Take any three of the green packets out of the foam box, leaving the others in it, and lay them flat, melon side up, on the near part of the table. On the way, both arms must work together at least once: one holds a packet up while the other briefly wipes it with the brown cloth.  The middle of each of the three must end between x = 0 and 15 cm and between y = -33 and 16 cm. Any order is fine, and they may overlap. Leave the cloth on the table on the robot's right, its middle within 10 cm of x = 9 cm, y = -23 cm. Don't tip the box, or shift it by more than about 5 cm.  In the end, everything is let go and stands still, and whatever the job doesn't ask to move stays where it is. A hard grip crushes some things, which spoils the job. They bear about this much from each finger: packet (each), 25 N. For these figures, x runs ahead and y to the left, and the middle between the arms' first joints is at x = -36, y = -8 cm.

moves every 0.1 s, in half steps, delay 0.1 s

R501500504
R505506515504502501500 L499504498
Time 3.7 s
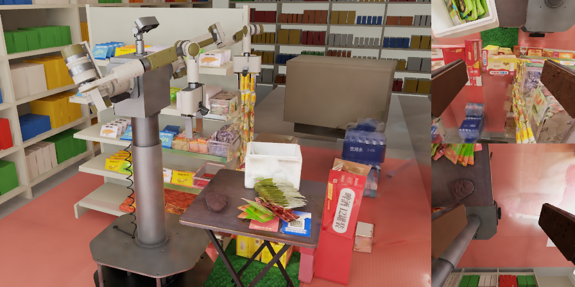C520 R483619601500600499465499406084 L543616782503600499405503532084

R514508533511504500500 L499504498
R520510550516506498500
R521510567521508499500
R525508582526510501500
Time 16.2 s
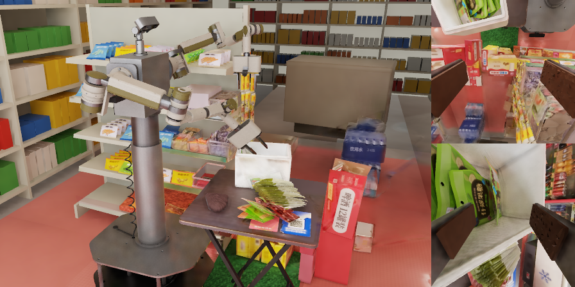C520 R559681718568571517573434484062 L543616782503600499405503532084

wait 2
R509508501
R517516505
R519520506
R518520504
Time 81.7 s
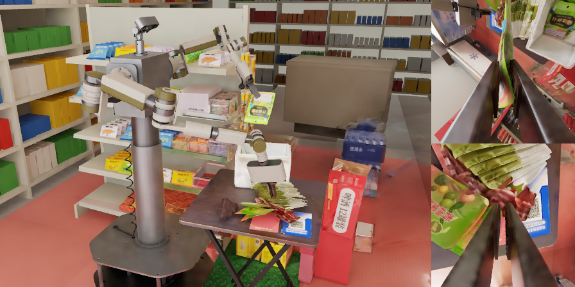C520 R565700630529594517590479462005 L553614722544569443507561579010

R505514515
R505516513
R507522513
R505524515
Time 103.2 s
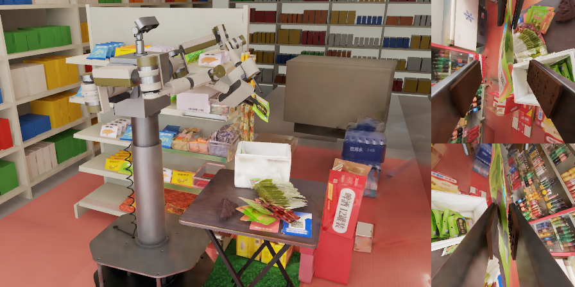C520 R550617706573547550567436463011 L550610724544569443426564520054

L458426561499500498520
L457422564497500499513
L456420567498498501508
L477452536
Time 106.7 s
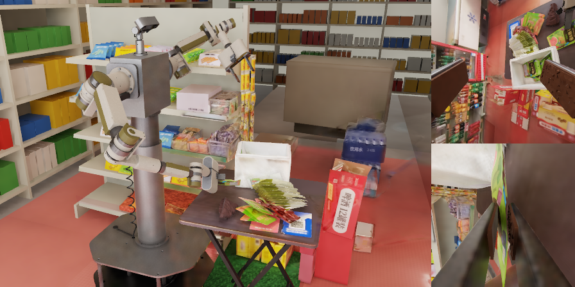C520 R507707684532559574497579439010 L539590740544569442425564519084

R500522500
R498522501
R501516502500500500532
R500510500500500500532
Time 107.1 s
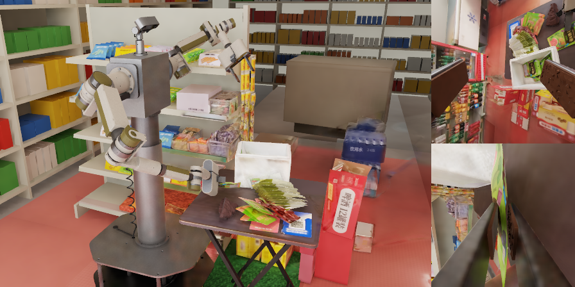C520 R507712684532559574497579439020 L539590740544569442425564519084

R496512495500500500532
R495516491500500500520
R493510486500500500525
R491502482501500502520
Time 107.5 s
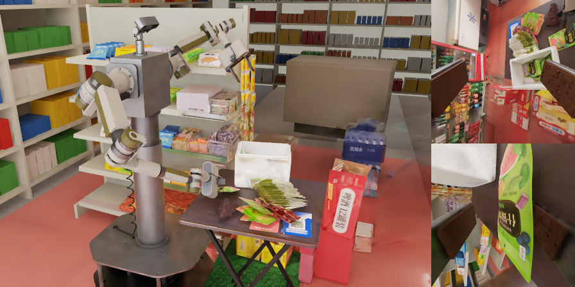C520 R507714683532558574497579439070 L539590740544569442425564519084

R490498478501502502506
R489498476
R489500476
R491502475
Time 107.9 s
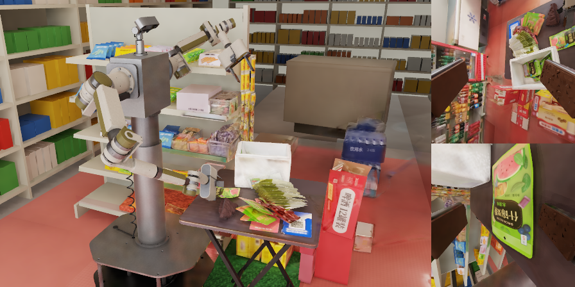C520 R505714678533559574496579439083 L539590740544569442425564519084

R487490470
R484478466
R485454465
R488434466
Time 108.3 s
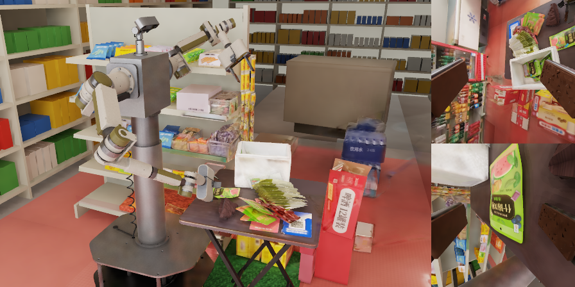C520 R502711672532559574495579439083 L539590740544569442425564519084

R520426495493490492500
R549426525488480485500
R558420539488478483500
R558420537488480485500
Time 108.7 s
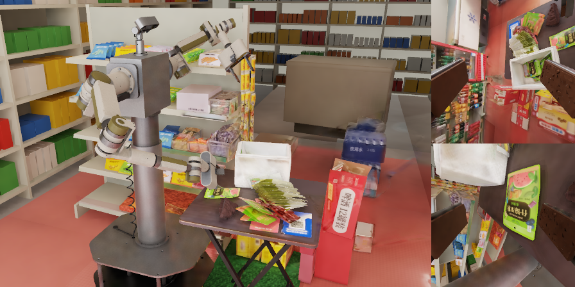C520 R506695673529561574507576435083 L539590740544569442425564519084

R558420539488480485500
R558422539488478485500
R556420539488478483500
R559420541488480483500
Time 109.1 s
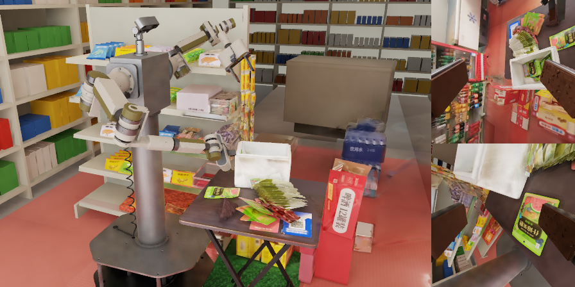C520 R518679681524564573525568431083 L539590740544569442425564519084

R557420541488480485500
R556420539488478485500
R534452524494488489500
R509486507
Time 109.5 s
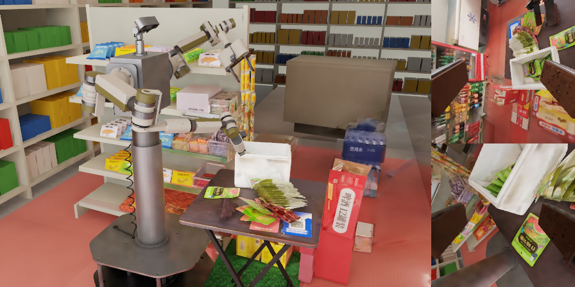C520 R529663689521568570542559431083 L539590740544569442425564519084

hold
hold
hold
R505504507497496499500
R516514520488486489500
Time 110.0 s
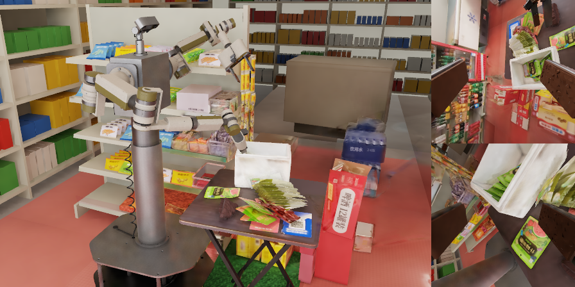C520 R530662689520568570544558431083 L539590740544569442425564519084

R532524537476474479500
R543532555465464474500
R549532567460458470500
R554528574454452465500
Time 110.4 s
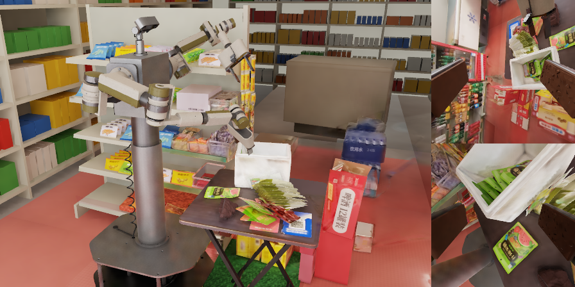C520 R537669697519579559566534433083 L539590740544569442425564519084

R553520577452450466500
R547512579453454470500
R537502570455458474500
R528496560460464478500
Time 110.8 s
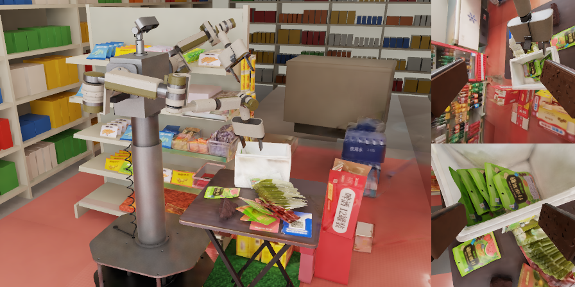C520 R548674711523591534590494457083 L539590740544569442425564519084

R519492548471474483500
R508494529482484491500
R502496512495494498500
hold
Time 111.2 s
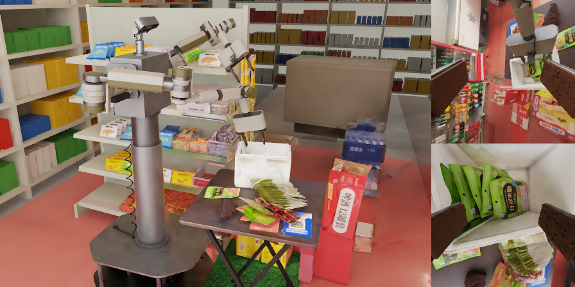C520 R551673719527594521594478476083 L539590740544569442425564519084

hold
hold
hold
R506542500502506499500
R512620498505516502500
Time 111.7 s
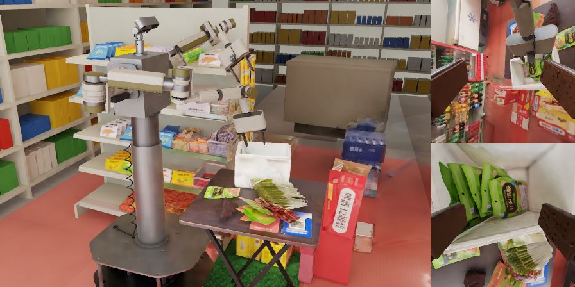C520 R552674719528594521594477475083 L539590740544569442425564519084

R504636499504518505500
R492572503501508504500
R495516504
hold
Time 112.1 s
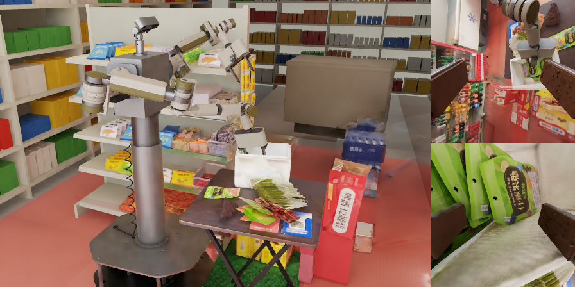C520 R554694718528594519592479466083 L539590740544569442425564519084

hold
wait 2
R496512501
R495522504501502502500
R497516503
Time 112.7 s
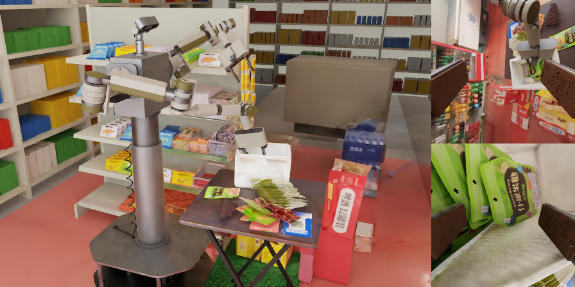C520 R554694718528594520592479466083 L539590740544569442425564519084

R499512503
R500516500
R506512500
R510506499
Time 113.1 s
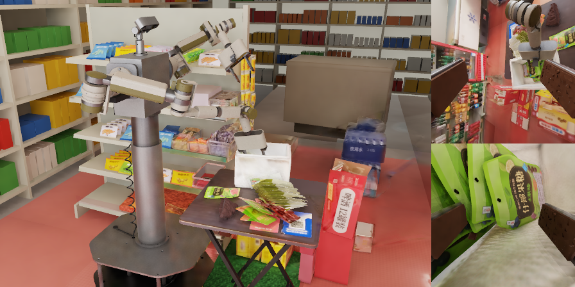C520 R554697719528594520592480465083 L539590740544569442425564519084

R513504500499500498500
R515504499501500496500
R514500497499502492500
R515496495499502490500
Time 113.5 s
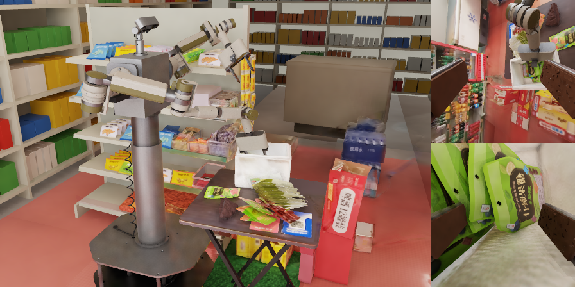C520 R556698720531593520591477465083 L539590740544569442425564519084

R513492495499504490500
R513492493499506490500
R513484495502504487500
R515478495503502484500
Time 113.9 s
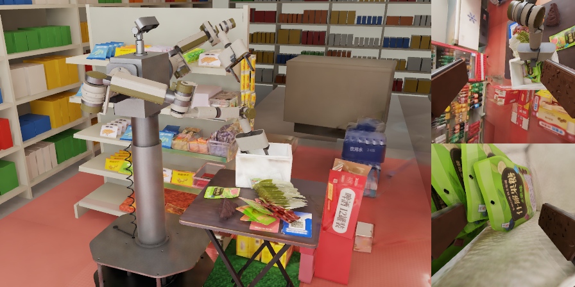C520 R559696719539590518588470463084 L539590740544569442425564519084

R515476495502502480500
R514476493501504478500
R514478493501502478500
R513480495502502480500
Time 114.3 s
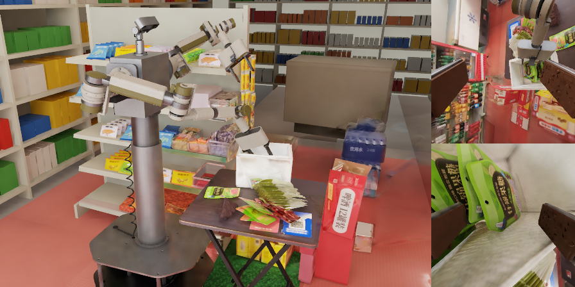C520 R563691717553583518581457460084 L539590740544569442425564519084

R513482495497502480500
R514482497493500479500
R511484502492496484500
R513484502491494486500
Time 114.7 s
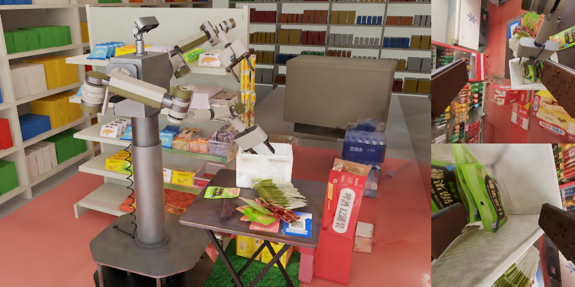C520 R566686717565574516573444461084 L539590740544569442425564519084

R508492499495498491500
hold
hold
hold
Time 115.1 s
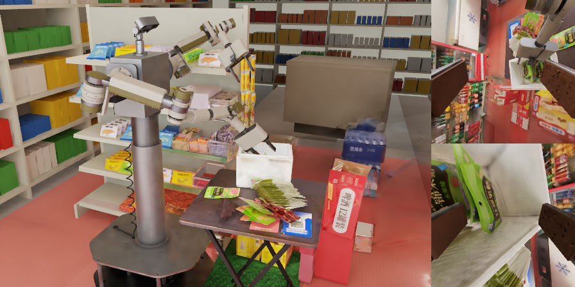C520 R567685717568571515571439464084 L539590740544569442425564519084

hold
R507508502498496501500
R516518503497494499500
R517520500497496499500
R510520505496494501495
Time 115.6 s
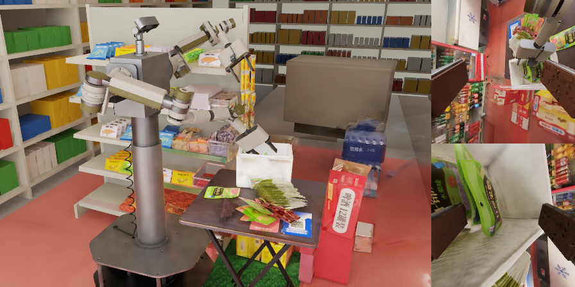C520 R570687717568571516572439467084 L539590740544569442425564519084

R507520508494494502495
R505518509496494501491
R503510508499496503491
R502510506497496503491
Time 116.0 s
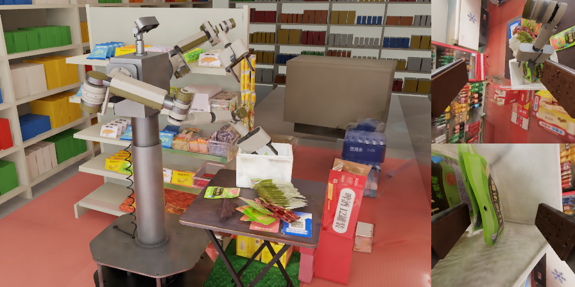C520 R571691719567573517574439472074 L539590740544569442425564519084

R505512507496494501491
R503514508498496501491
R502512506498496501491
R501512504498496501491
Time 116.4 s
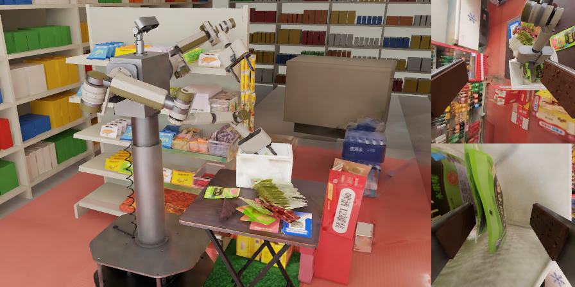C520 R572694720565574518575439476062 L539590740544569442425564519084

R501508502498498501494
R501506504498498501491
R501506504498496501491
R501508502498498501491
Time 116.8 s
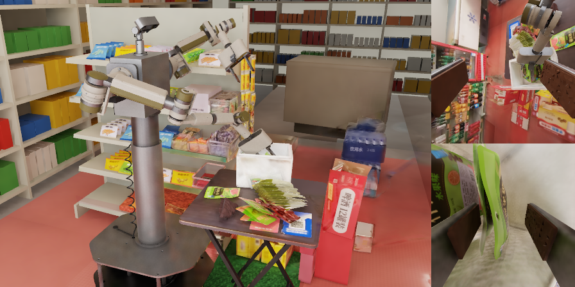C520 R572695721564574518576439479050 L539590740544569442425564519084

R501508502498498501491
R501506504498498501493
R501506502
R501506502500498500500
